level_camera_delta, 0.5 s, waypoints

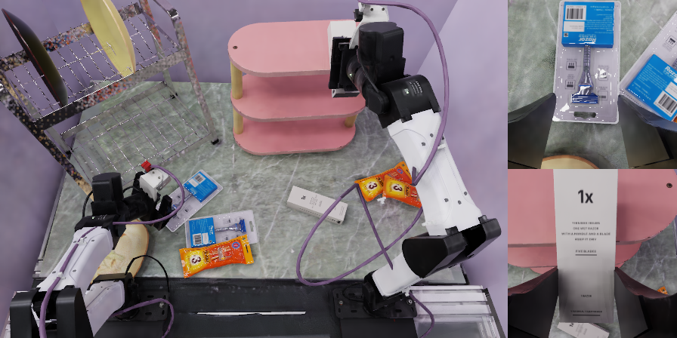R 210 554 592, -4 42 91, 100 -2 5, 56. L -225 875 423, 57 54 62, 74 0 -67, 69. Camera 958, 1 85 52, 100 -1 0

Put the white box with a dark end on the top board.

R487487575510493502496 L500500500500500500501
